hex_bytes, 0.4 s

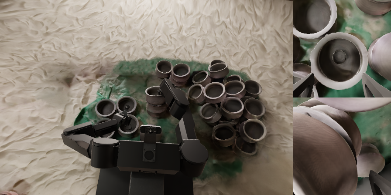R 166 1239 734, -16 97 -19, 60 -6 -80, 77. L -130 1246 560, 19 88 43, 90 1 -43, 67. Camera 1498, 2 86 52, 100 -2 0

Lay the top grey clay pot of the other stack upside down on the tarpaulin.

8078057FD80A7EB815A01800800800800800800527
